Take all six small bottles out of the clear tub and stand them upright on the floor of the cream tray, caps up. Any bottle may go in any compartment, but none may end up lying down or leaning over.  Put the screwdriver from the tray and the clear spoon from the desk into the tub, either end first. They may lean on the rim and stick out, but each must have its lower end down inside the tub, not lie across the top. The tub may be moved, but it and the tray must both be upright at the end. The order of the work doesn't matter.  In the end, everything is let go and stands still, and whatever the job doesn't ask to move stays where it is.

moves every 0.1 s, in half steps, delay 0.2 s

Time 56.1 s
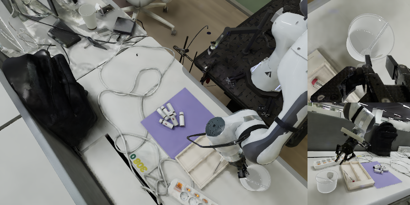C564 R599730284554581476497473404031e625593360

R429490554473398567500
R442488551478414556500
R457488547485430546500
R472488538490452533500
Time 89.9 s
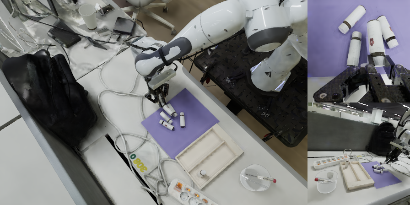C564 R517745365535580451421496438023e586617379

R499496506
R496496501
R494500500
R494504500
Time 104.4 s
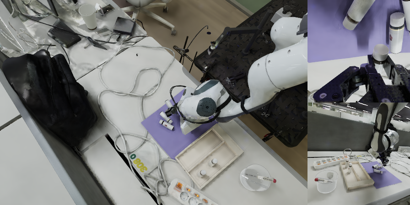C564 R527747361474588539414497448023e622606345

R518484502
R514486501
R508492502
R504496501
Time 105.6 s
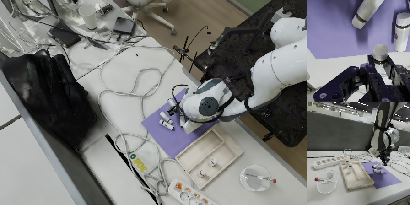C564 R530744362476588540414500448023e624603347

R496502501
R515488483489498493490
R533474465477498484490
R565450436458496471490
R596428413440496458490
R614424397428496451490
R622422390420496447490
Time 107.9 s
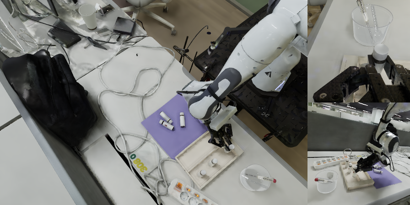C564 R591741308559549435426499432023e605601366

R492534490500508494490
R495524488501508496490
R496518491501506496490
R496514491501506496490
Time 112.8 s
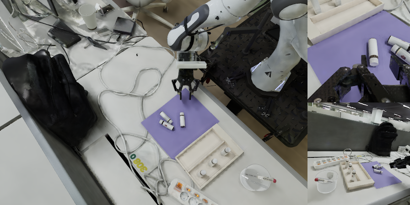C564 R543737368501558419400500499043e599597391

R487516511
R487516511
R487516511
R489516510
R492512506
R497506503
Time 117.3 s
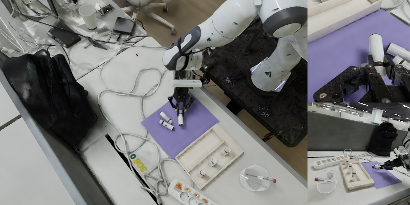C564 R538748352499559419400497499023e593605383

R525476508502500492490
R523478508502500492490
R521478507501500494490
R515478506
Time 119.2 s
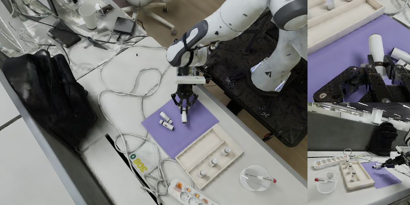C564 R542743353500560420400500499023e599600384

R508406409562476524490
R516400395569474528490
R523406392572474532490
R527436402572474532490
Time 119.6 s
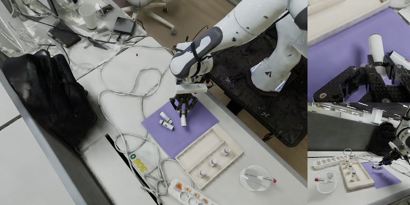C564 R540740345503578438401494488023e607594378

R526466420571476530490
R521486448552482523490
R515498458549484520490
R507502481535490515490
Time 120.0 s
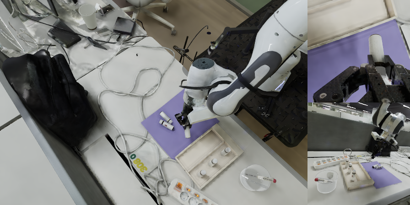C564 R542730328495596472406486469023e623587372

R501504471547486518490
R500506451560482523490
R499506428574478527490
R499514405581476530490
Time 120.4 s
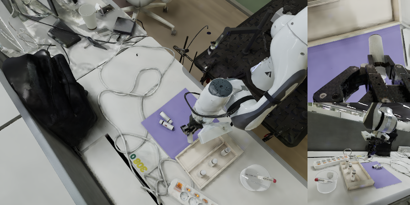C564 R545729322487599493410485458023e629588366

R490522399582476533490
R479540410575478531490
R471554425567482529490
R466566456549490520490
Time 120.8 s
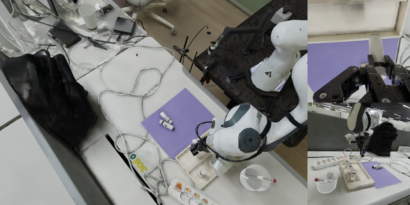C564 R549730308473593525419492442023e639596350

R466570481532496514490
R469564501519500507490
R479556509512502501490
R488544507507502498490
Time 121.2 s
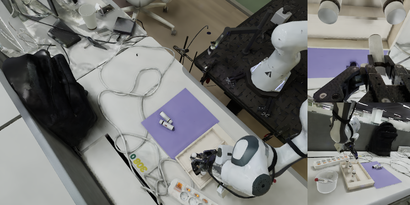C564 R548739299461582541424497435023e645612333

R493536504503504495490
R498526501501504494490
R498518501500504494490
R500514502500504494490
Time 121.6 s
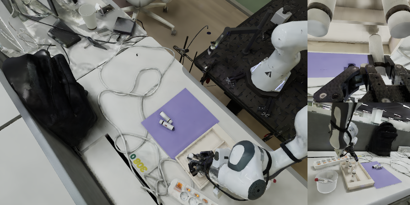C564 R545744300459579544425498434023e645618330

R501514502498504493490
R501514502498504493490
R501514502500504494490
R501512502500504494490
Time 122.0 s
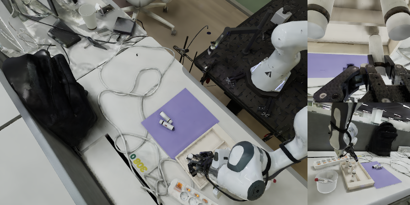C564 R545745300459579544425498434023e644619329

R501508502e483498504
R501504502
hold
R503494503
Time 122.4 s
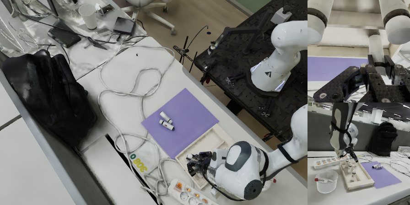C564 R545747300461581544423498436023e642619329

R503494503
R503494503
R501494502
R500494502
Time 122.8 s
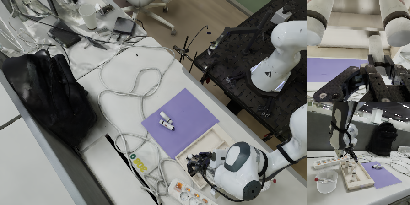C564 R545747300462581545423499436023e641619329

R500494502
R500494502
R502496500
R502496500
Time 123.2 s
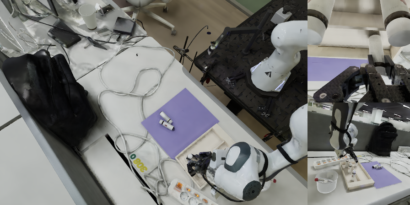C564 R545747300462581545423500436023e641619329

hold
hold
hold
hold
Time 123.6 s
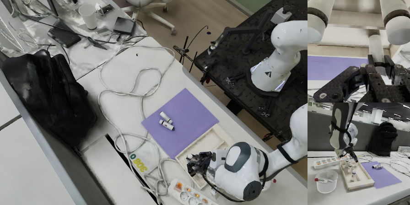C564 R545747300462581545424500435023e641619329

hold
R501502502
R501502502500500500520
R501500502500500500520
R501500502500500500520
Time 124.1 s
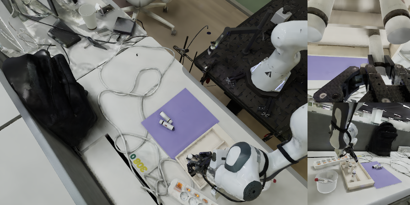C564 R545746300462581545424500436023e641619330

R502500500498500500512
R504490499
R505480495
R509456488
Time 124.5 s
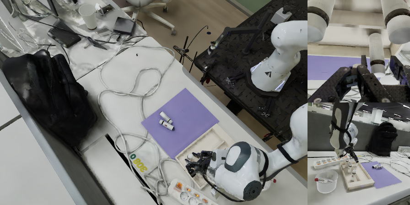C564 R545746300462581545424500436043e641618330

R515436483
R518428484
R518426486
R500436516498500500488
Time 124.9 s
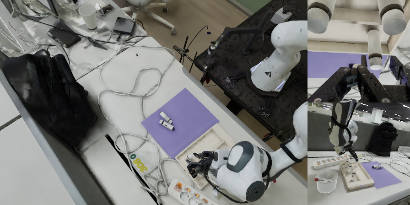C564 R546741298462581544423500436043e642615332

R482448547497498497488
R462452587494498492491
R447454613490496489500
R437464629483496487500
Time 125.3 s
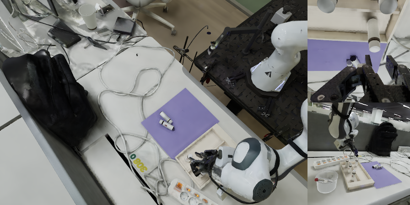C564 R546732300463582544423500436031e642608336

R432474640479494484500
R432484642477494484500
R434490640475494484500
R436502634477494484500
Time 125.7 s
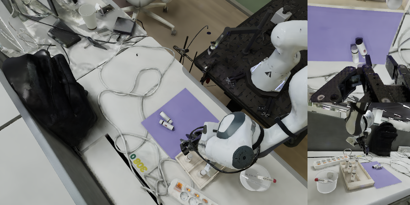C564 R536727319468586540424502435031e637600345

R435512630477494486500
R441540613479496486500
R444564601480496489500
R454572575483498494500
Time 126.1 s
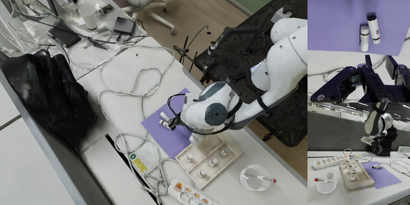C564 R526727342475592531426503433031e627595356

R459572556488500497500
R467560533494500500500
R471550517
R476536506
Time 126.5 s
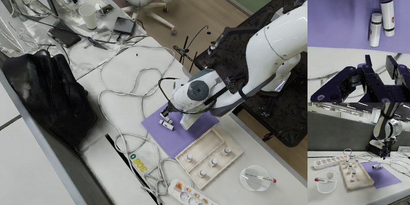C564 R521735355480595524427502432031e618595361

R475524502
R475518500
R475514502
R475514502
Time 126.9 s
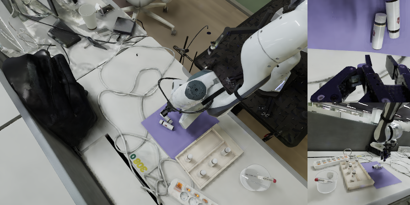C564 R521738356480595523428502431031e616597360

R475514502
R477512502
R483510502
R489506501
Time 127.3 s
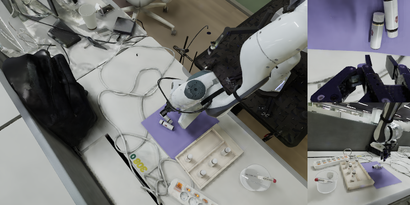C564 R520739356480595523427501431031e615598359

R496502499
hold
R502496499
R502496499
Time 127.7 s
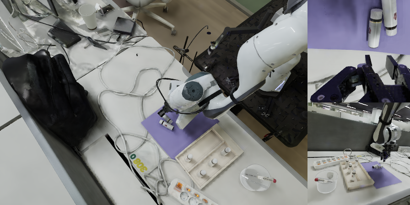C564 R518741357479595523427500432031e614600358

R504496501
R504496501
R504496501
R504496501
R504496501
R504496501
R496498499491496487500
R490498498481494477500
R476496498467490459500
R463492499458486446500
R454488495453484441500
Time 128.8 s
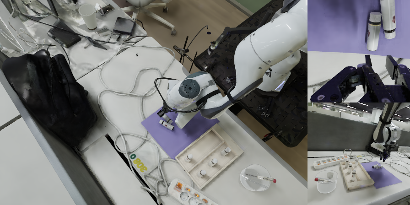C564 R517742356484597518428501430031e611600362

R451490490449482440500
R451502484449480438500
R450518479448478436500
R446532478449478434500
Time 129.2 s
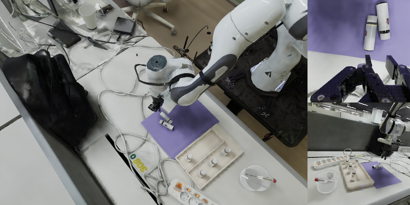C564 R513737357512599494434503425031e599602376

R443540480454480437500
R451544484466486452500
R444538484474490465500
R447524483478490472500
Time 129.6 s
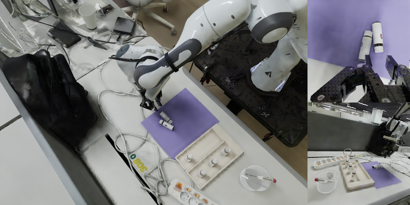C564 R510736356544585472443502418031e584617385

R465518485485492476500
R475522494491494479500
R484528498498498485500
R492528498502500490500
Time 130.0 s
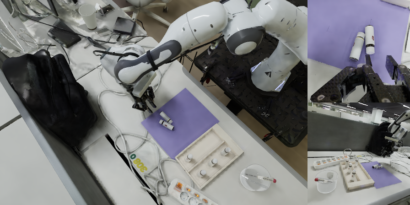C564 R504736354556575464448497415031e575636390

R499526498506502491500
R503520497506502491500
R504518499506502491500
R502518500508504494500
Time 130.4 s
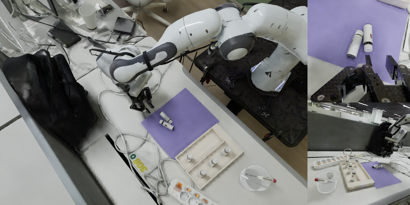C564 R502738354558572463450496414031e572646391

R498514500507504498500
R498506501
R498496501
R500494502
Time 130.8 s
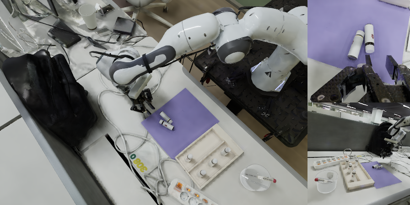C564 R503741354560571463448499415031e572650391

R501494502
R504496501
R504498501
R503498503
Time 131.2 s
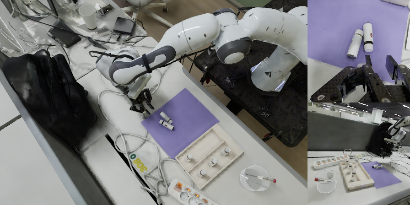C564 R502740354560571463447500415031e572650391

R503498503
R503498505
R503498503
R503498503
R503498503
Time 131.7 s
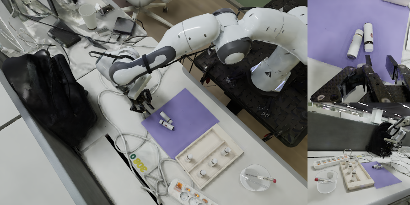C564 R502740354560571464448500415031e572650391

R504500501
hold
hold
hold
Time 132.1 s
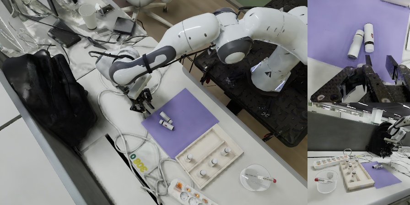C564 R502740354560571464448500415031e572650391

hold
hold
hold
R510516492
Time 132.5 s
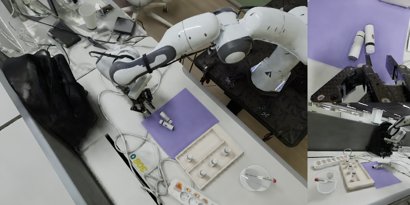C564 R503740354560571464448501415031e572649391

R524528485
R546548472
R563560464
R564556465
R560546467498498501500
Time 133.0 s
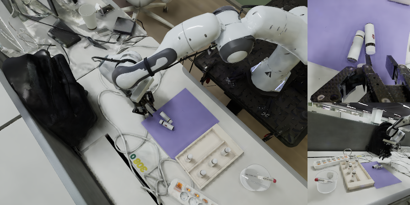C564 R506745352560572465448502415031e573646389

R538524479
R522510487495500503500
R508506492493502502500
R503512495493502502500
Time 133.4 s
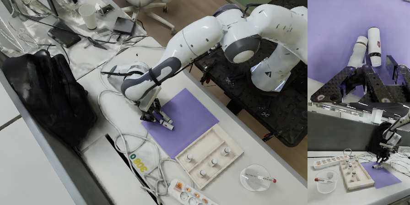C564 R514753348561572467449504414031e574642386

R502520492493502502500
R502528490493502502500
R501528488493502502500
R498526485493502502500
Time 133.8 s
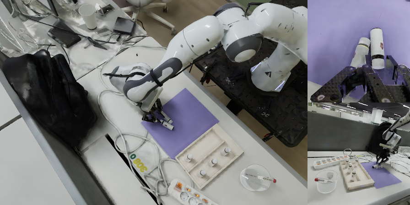C564 R515754348561573467449504414031e574640385

R498522485493502502500
R498522485492502500500
R500522485492502500500
R500522485492502500500
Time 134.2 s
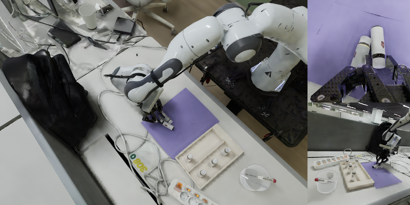C564 R516755348560573467449503414031e574640385

R500522485492502500500
R500522485492502500500
R499518489494502500470
R498514493496500501470
R497508497498500500472
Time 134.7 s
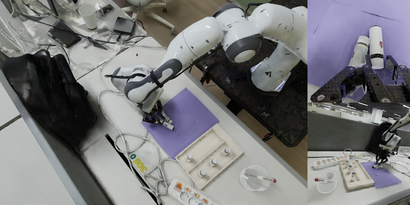C564 R516756347560572465449501414029e574641385

R494496499500500500480
R494480499500500500481
R492464498500500500481
R494434499
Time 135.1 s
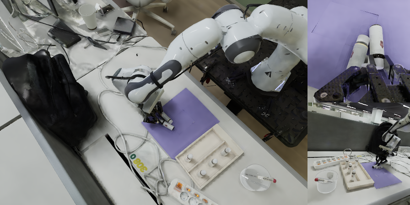C564 R516758347560572465449501414020e574641385

R494406499
R496400499
R502402500
R507424504
R511446505
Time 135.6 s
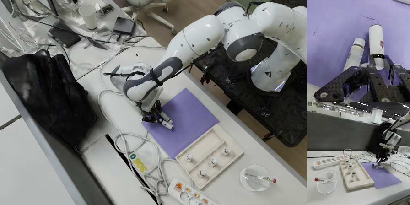C564 R514752346559573464449499414020e575639385

R513462507503502495490
R513468507503502495490
R511468507503502495490
R509466506
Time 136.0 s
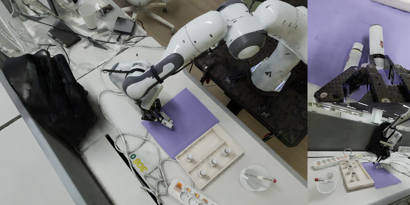C564 R514748346559573464449498414020e576636385

R507468506
R505474503
R503484503
R504496501
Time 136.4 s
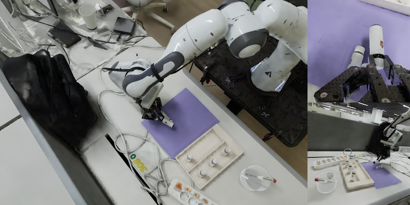C564 R515745346560572464449499414020e576634386

R502504500
R500508500
R498508500
R496506499
